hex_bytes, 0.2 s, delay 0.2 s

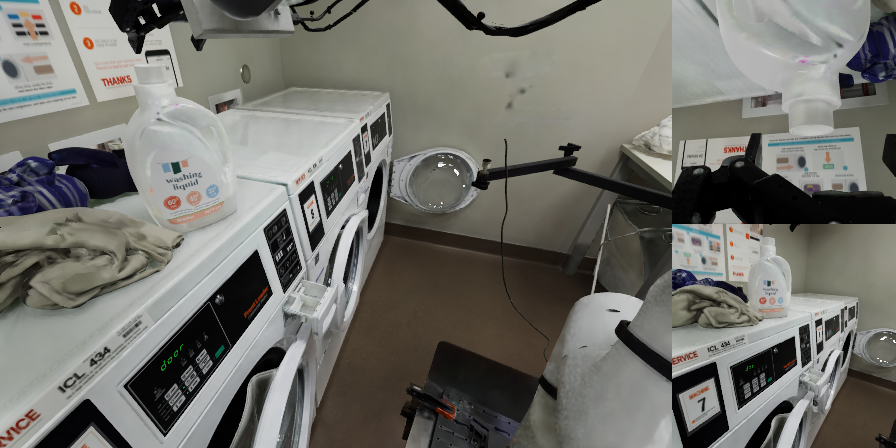R -249 25 527, -62 62 48, -61 0 -79, 84. Camera 349, 0 53 85, 100 0 0

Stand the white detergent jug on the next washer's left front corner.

7FC7FE90980080080000B
